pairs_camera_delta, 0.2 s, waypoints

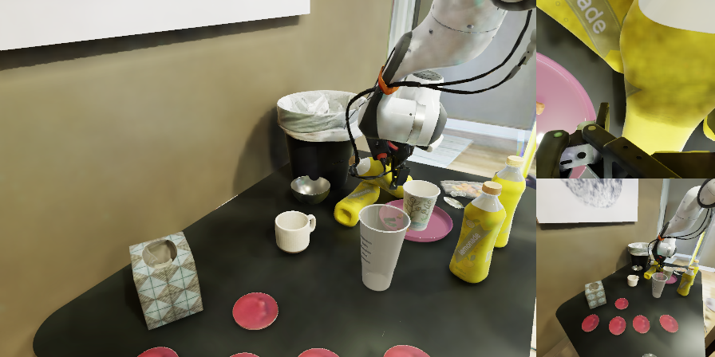R 362 -2 1028, 0 69 73, -2 -73 69, 88. Camera 564, -5 -89 -46

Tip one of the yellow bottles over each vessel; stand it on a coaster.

position x=-5 y=-1 z=+8 rotation rx=+0.0 ry=-1.4 rz=+0.4 grip=-40
